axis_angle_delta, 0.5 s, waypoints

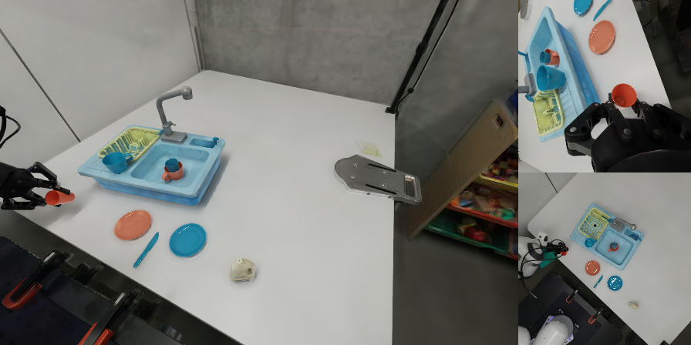R 336 302 76, 39 -45 -81, -80 28 -54, 38. Camera 203 -357 563, 65 27 -71, 40 -92 1

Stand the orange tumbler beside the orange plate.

position: -1.4 -9.5 -1.3; rotation: -0.50 0.68 0.53 39.6; gripper: 0.0
